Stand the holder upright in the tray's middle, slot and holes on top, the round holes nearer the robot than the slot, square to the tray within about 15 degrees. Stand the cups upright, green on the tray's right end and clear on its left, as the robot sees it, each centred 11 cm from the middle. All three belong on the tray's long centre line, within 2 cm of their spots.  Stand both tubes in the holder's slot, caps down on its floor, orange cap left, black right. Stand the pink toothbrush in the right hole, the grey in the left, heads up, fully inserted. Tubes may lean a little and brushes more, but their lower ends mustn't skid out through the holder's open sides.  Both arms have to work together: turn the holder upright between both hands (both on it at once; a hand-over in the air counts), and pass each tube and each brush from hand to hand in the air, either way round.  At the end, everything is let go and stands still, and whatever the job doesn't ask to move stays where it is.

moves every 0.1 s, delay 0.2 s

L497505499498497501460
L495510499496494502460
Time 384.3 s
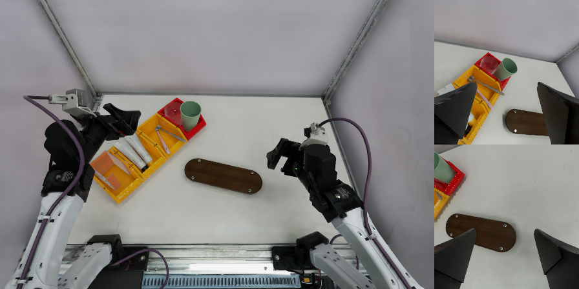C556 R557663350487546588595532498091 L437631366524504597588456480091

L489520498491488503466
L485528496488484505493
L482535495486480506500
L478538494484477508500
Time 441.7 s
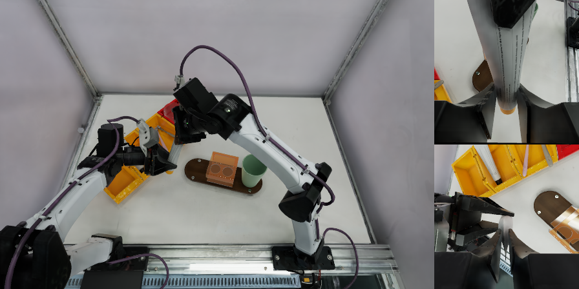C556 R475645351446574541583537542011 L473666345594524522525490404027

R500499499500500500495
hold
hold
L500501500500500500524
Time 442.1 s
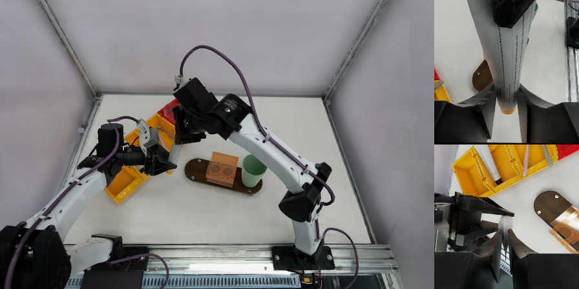C556 R475645351446574541583537542011 L473666345594524522525490404027

L500501500500500500524
L500502500500500500519
hold
hold
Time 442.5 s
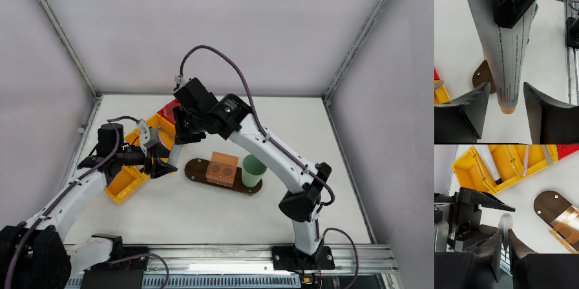C556 R475645351447574541583537542011 L473666345594524523525490404051

L500502500
L500502499
L488499497
L477497494
L465494491497498500500
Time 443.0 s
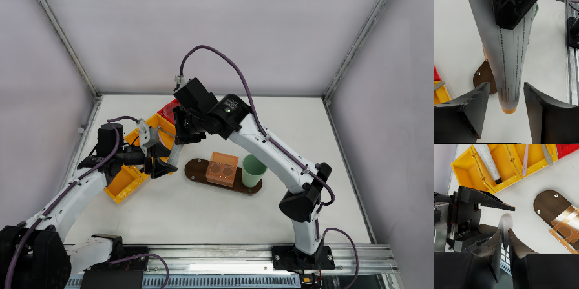C556 R475645351447574541583537542011 L471666346594524524527491404051

L460491486496498500500
L462491484496498500500
L475498485492494501500
L489507487488489501500
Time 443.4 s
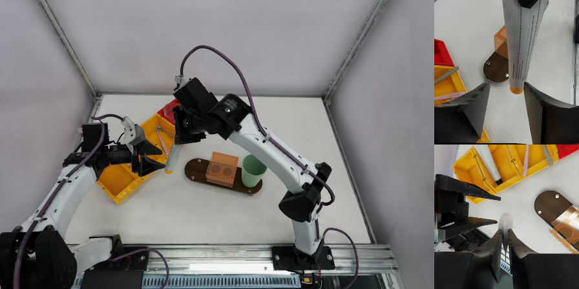C556 R475645351447574541583537541011 L458663348591527532535494406051

L497512492485484502500
R500498501 L495515499485478503500
R501499501 L494515507484475504500
R503499502502500499490 L492518511483473504500
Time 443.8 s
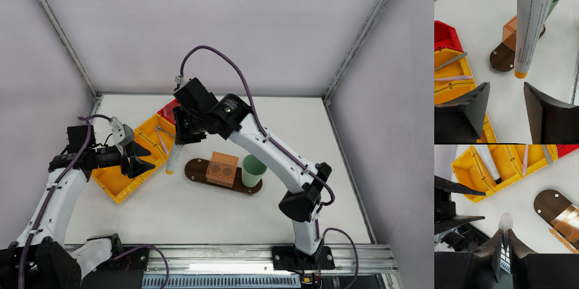C556 R475645351447574541583537541011 L454663346584533544549490414051

R506499503502500498490 L491519513483472504500
R509498504503499497490 L490520513484471505500
R514498505504499495490 L489520512485470505500
R518497507505500494490 L488520512485469506500
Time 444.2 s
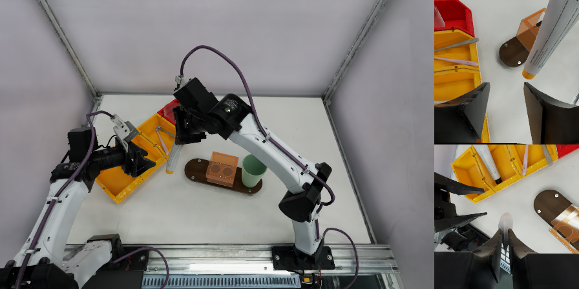C556 R475645351447575540583536542011 L452666349569543558569484429051

R523496510506501492490 L486520513486469506500
R527495511507501491490 L485520513486468506500
R529493512507501491490 L484518514487468506500
R530494512507501490490 L484517515487468506500
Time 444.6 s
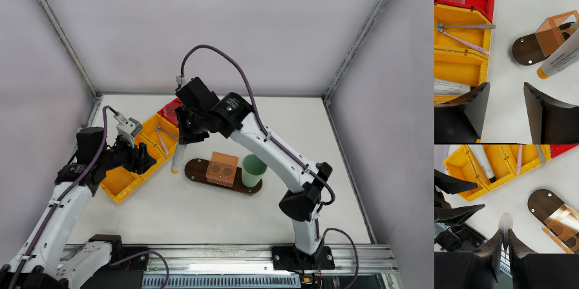C556 R480645353451576542585530543011 L449670352549554568586483451051

R531493511508501490490 L484514515488468507500
R532492511508501489490 L484511515489468507500
R532493510508501489490 L484509513490468507500
R534491509508501489490 L483510512489468507500
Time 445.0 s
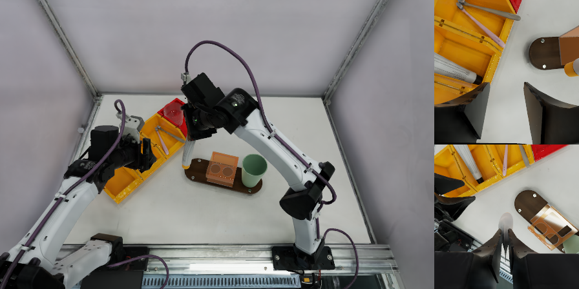C556 R485646356457578545587522544011 L447673356530564571595485473051

R534490510509501490490 L482511511489467508500
R535488509509501490490 L482512510489468508500
R535487508509501490490 L482512508489468508500
R536488506508501490490 L482512507489468508500
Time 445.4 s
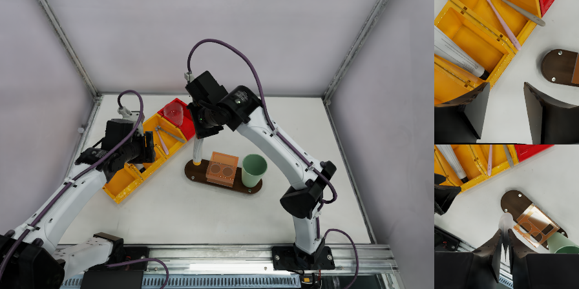C556 R492646360464579550588512545011 L444676360504573568600492503051

R535493504507501490490 L482511507490468509500
R533498503506501491490 L483511505490468509500
R530502500505501492490 L482511503490468510500
R524502501506501495490 L482511502489468510500
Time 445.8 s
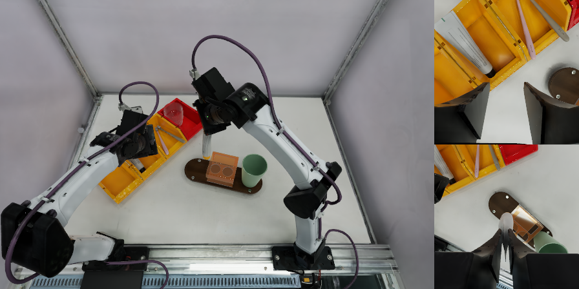C556 R498646362470580552589504546011 L441679364484578560596498527051

R518499502507501498490 L481511501489469511500
R514497503507501500490 L481511500489469511500
R511494504507501501490 L479513497488470512500
R509493505507501501490 L477514496488470512500
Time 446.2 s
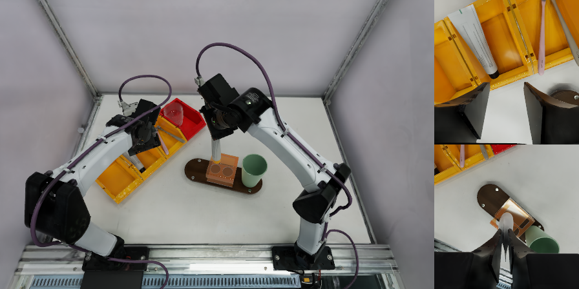C556 R503650360473581552589500546011 L438681368465582546586508551051

R508492504506501500490 L475515493489473512490
R508492503505502500490 L474514490490477511490
R508492503505502500490 L474511488492482510492
R508491502505502500490 L477507489493486510500
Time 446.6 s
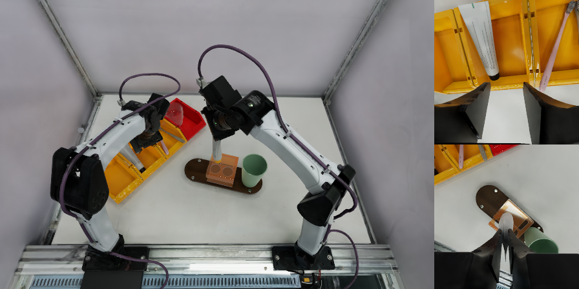C556 R503650361473580553589500546011 L436686371452583529571517568041

R508492502505502500490 L480505491495489509500
R508492502504501500490 L482505493495491509500
R506494502503501500490 L482506493495492508500
R503497502 L482506493495492508500
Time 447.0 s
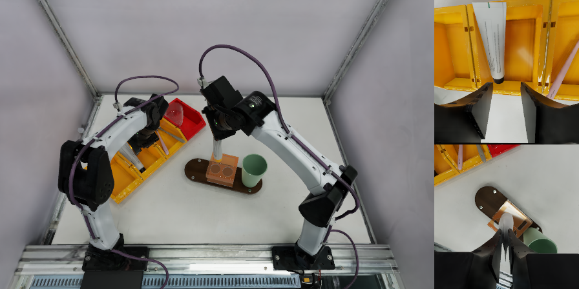C556 R505648361473579556589499545011 L432689370447582520563522575041

L483505493495493508500
R499504500 L486503492495495508500
R499503499 L488501492496496507500
R498503499 L489499492496497507500
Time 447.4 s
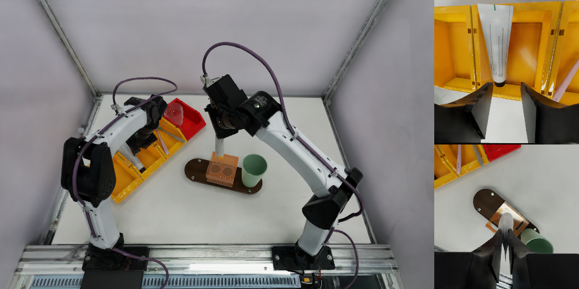C556 R506647362473578557590498545011 L430690370446582516559524577041

R498503499 L489499492497498507500
R499503499 L489499492497498507500
R499503500 L491500493497498506500
R499502500 L493501494497499504500
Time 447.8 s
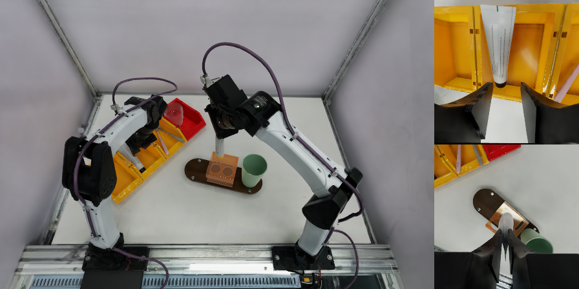C556 R506647362473578557590498545011 L429690370444581516558525578041

R499502500 L496501496498499502500
R499502500 L498500498
R499502500
R499502500
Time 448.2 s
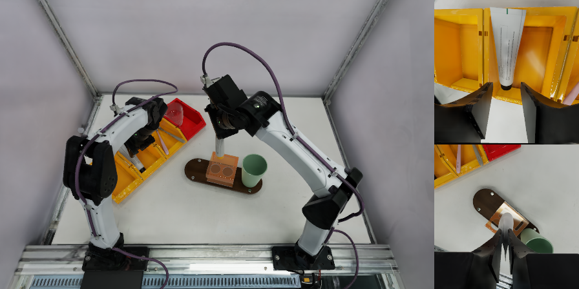C556 R506647362473578557590498545011 L428690368440579513555529578041

R499502500
R499502500
R499502500
R499502500
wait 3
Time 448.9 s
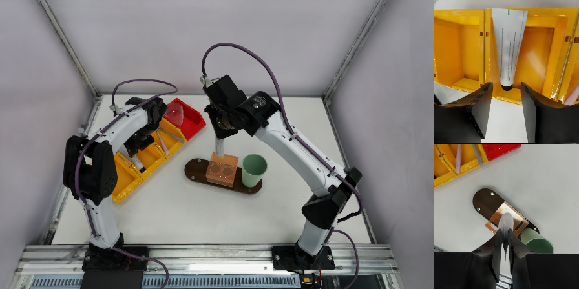C556 R506648362474578557590498545011 L427690368440579513555529578041

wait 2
R500503499 L501506500499501500500
R500508500 L500512499499501501500
R500513500 L498518498498501502500
R499517500 L497522496497501502500
R498513501 L496519497498501502500
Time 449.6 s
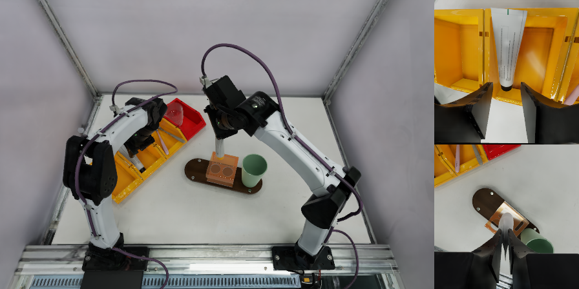C556 R506652362475580555589497545011 L427692368440579512555530578041

R497508502503500503490 L495517497
R498505503505500504490 L494515496
R498504502505500505490 L493514496
R499509502505500505490 L495512498
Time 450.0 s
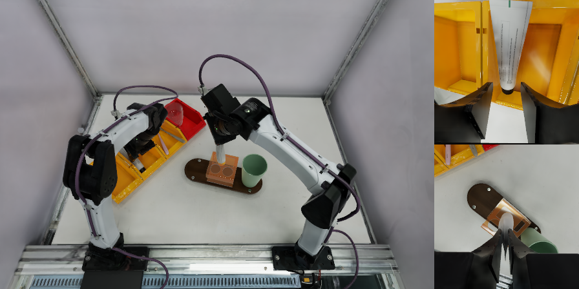C556 R506659362477582553589496545011 L426697366440579511555531578041

R498512502505500505490 L496510499
R497515502505500505490 L497510499
R496513503505500505490 L497510499
R497505504505500505490 L497508499
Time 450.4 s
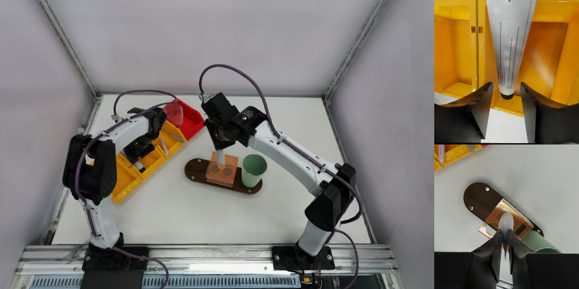C556 R506668362478582553589496545011 L426701366440579511555530578041

R496499504506500506490 L497509499
R497497503506500506490 L496511498498502502500
R498495502505500505490 L497510498498502502500
R499495501504500504490 L497511499498502502500
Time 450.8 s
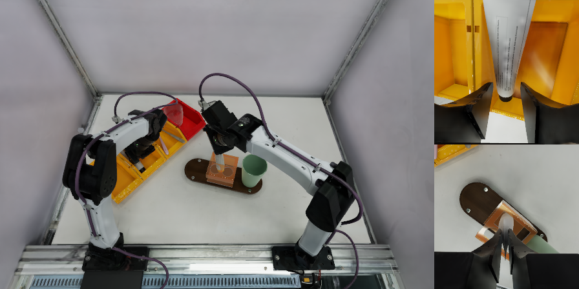C556 R505671363477581554589496545011 L426702366440579512555530578041

R499495501503500503490 L497512499498501502500
R500495500503500503490 L497514499498501502500
R500495500503500503490 L498515499497501502500
R500495499503500503490 L498516499497502502500
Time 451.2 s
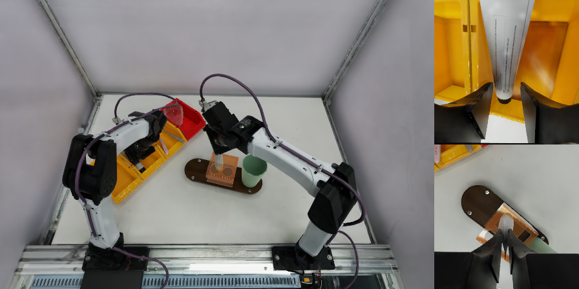C556 R505671363475580555589497545011 L426704366440579513555529578041

R500495500502500502490 L498516499497501502500
R500495500 L498514499498501502500
R500495500 L499514499498501502500
R500496500 L499512499498501502500
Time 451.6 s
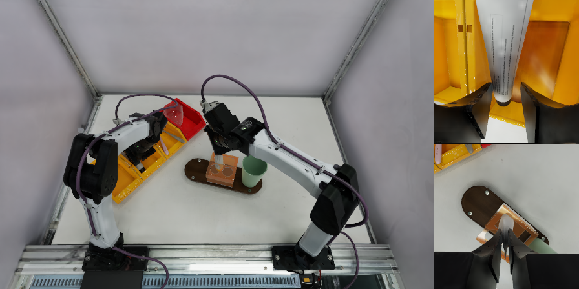C556 R505671363474579556590497544011 L426705366440579512555530578041

R500496500 L499510499497501502500
R500497500 L498509499497501502500
L498509499498501502500
L499507499
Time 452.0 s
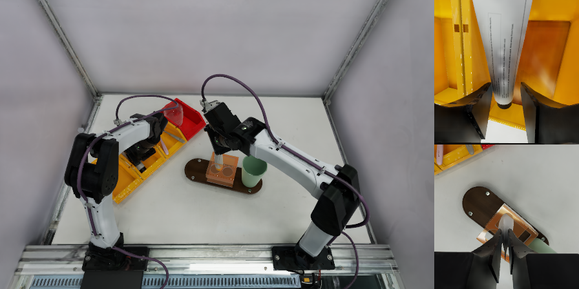C556 R505670363474578557590498544011 L426706366440579512555530578041

L499505498
L499503498
L499501498
L499500498
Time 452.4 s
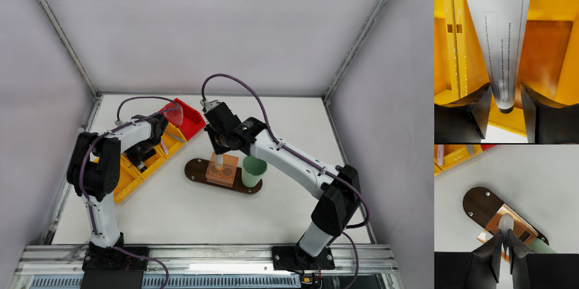C556 R505670363474578557590498544011 L425708366439578512555531578041

L499500498
L499500498
L499500498
L499500498
L499500498
L499499498
L499499498
L499499498
L499499498
L499499498
L499499498
L500499498
L500499498
L500500498
R500500500500500500524 L499500498499500500481
R500500500500500500524 L499500498499500500481
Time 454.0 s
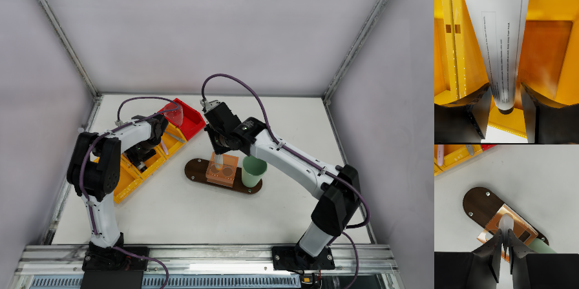C556 R505670363474578557590498544011 L425708366439578512555531578041

R500500500500500500521 L500500500500500499486
L502500502501500499492
L503499503501500499493
L503499503501500499493
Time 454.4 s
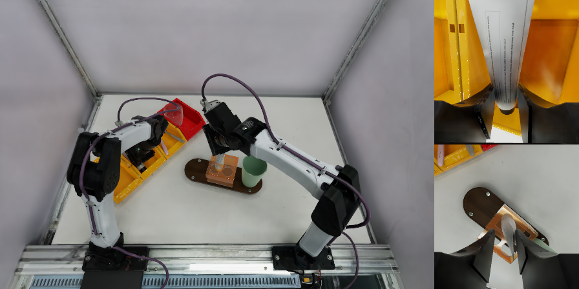C556 R505670363474578557590498544033 L425708365438578511555533577029

L502499502501500499493
L502499503
L502499503
R501498499 L502489503
R501495498 L503478504
R502491496 L504464505502501499490
R503486494 L505451507503502498490
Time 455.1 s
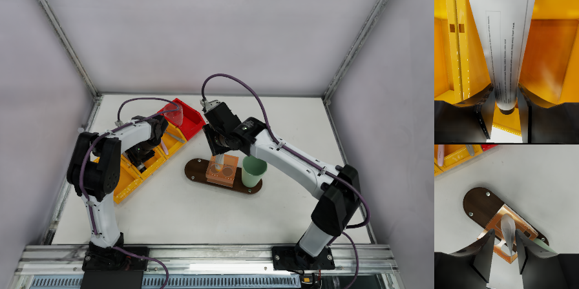C556 R505670363474578557590498544033 L425707365438578510555534576029

R503486494 L505457507504502498504
R503485493 L506451508506506498500
R503486492 L508447509508509498500
R504487490 L510441511509512497500
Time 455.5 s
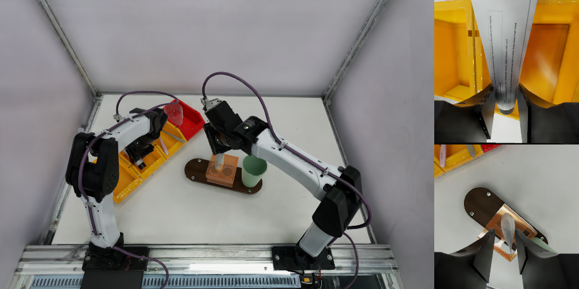C556 R506667362473577558590498544033 L425698366438578511556535575028

R503490491 L510450512509511497500
R504487490 L514451509511515497500
R503485489 L517454505512519497500
R504481487 L522461501514524497500
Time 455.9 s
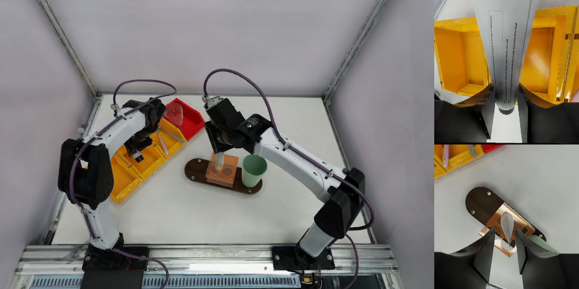C556 R506664362473577557590498544033 L426687368440578519563530571028

R504479486 L526469498517526496500
R505480485 L527478498518527495500
R505481486 L529483502518527495500
R503482485498501499500 L531483506519527494500
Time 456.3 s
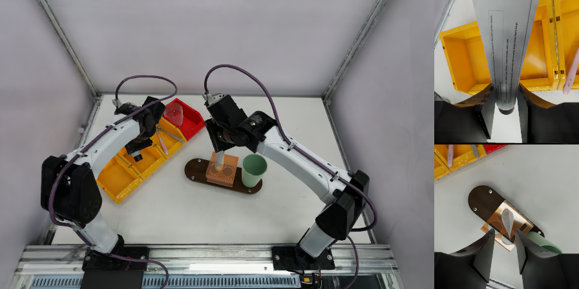C556 R507658359472577558589499545033 L431679362449576540580525555028

R501483485497501500500 L533481509520527493500
R495483484496501502500 L534479509521528492500
R490484484495501503500 L535477508522528492500
R483485483493500505500 L536477508522528492500
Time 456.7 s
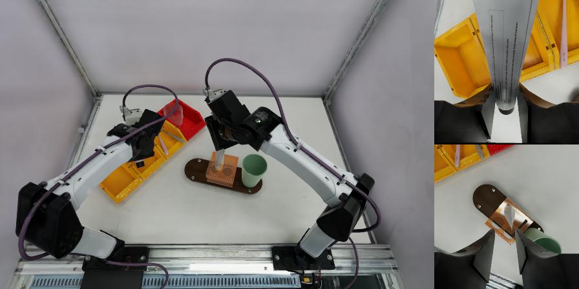C556 R506652357470576558589501545033 L436679359461574556590519538028

R477490483491500506500 L538475508522528492500
R473496483489499506512 L538475508522528491500
R471503482487499506512 L539474507522529491500
R471504481486498506509 L539472506522529491500
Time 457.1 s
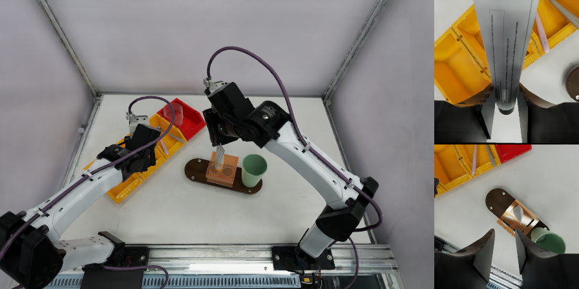C556 R502642354463573558589509545037 L442677355479568571598513516028

R471501481487498507500 L540470505522529490500
R470498482487498507500 L541469505522530490500
R469498481488498507500 L542468503522530490500
R469501482487498506500 L542467502523530490500
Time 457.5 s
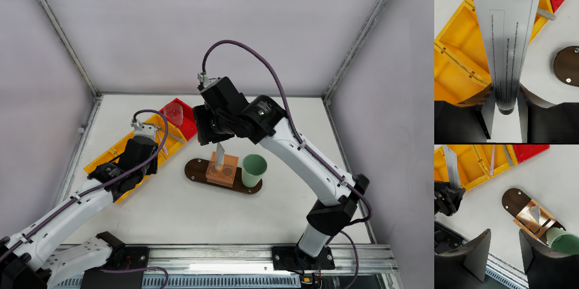C556 R494638351456573553587521545045 L448676352500560580599509493028

R470504482487498505500 L543466501523531490500
R472509486488498504500 L543465500523531489500
R473513489489499503500 L543463499523531489500
R476519492490499502500 L543461498523532489500
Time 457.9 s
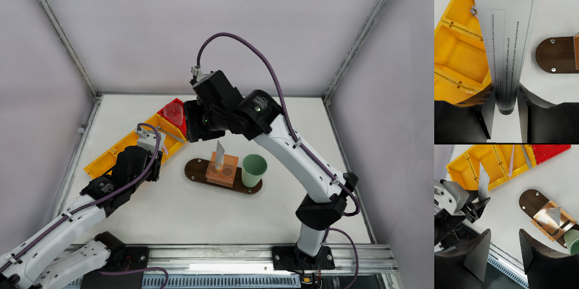C556 R486633348448571548584532544045 L455676349522552582595508469028

R476521496491498501500 L542460496524532489500
R478523499493498500500 L540460496524530488500
R477524502495498500500 L537460496523528488500
R480520502496498500500 L530461499520522489500
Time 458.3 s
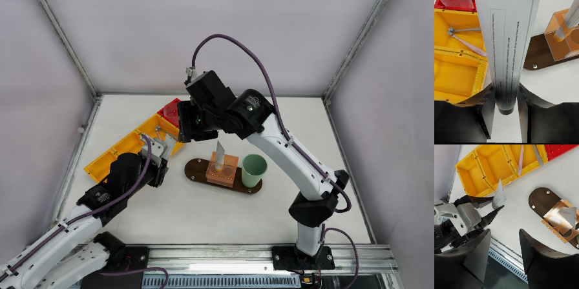C556 R482635347447572544583536542045 L463675346545544578584508447028

R481520502496498500500 L526460501519517490500
R481523502496498499500 L522462502517514491500
R481526503496498498500 L519464502516512491500
R482527503496499498500 L516466503515509491500
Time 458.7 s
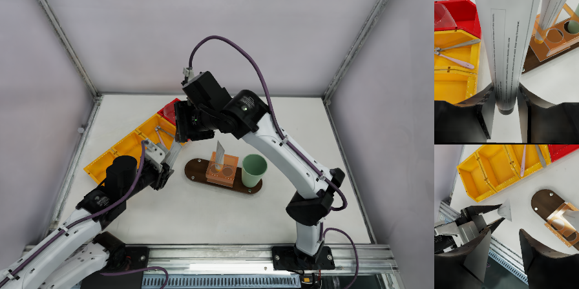C556 R480636348446571545583537542045 L467673344557537573576509436028

R483528502495498498500 L514468504514508491500
R484527501495498498500 L513468504513506492500
R484526501495498498500 L512468505513505492500
R484526501496498498500 L511468505513505492500
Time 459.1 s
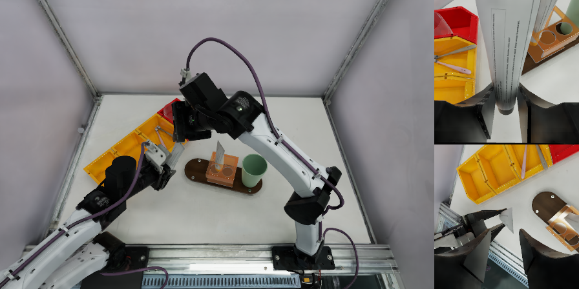C556 R478638350445571545583537542045 L469672344561536571573510432028

R486525500496499497500 L510469506512504492500
R487524500495499497500 L508473505510503493500
R488521499496498498500 L506480505508502495500
R489519498496498498500 L504485505506500496500
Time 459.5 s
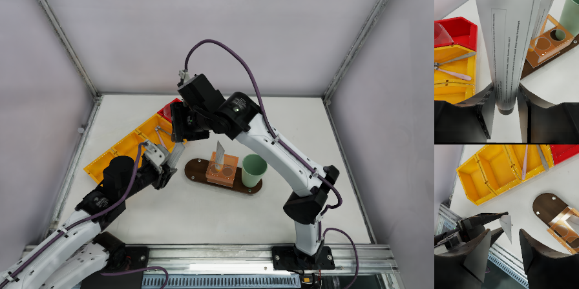C556 R477639350446571545583537542045 L471668344565529570571511430028

R489517498496498498500 L502489504504500497500
R490517497496498498500 L500494503503499499500
R491516497496498498500 L499498501
R494510497497499499500
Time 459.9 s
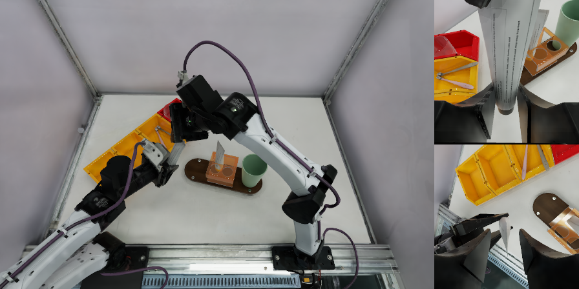C556 R476642351446572544583537542045 L472664345566523571570512430028

R497503498 L498502501
L498502501
L499502500
L499502500
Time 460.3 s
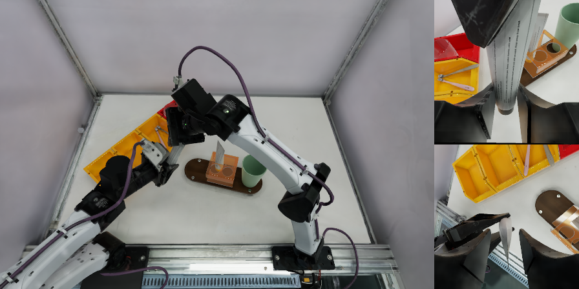C556 R474645350446574541583537542045 L472664345567522571570513430028

L499502500
L499502500
L499502500
L500502500
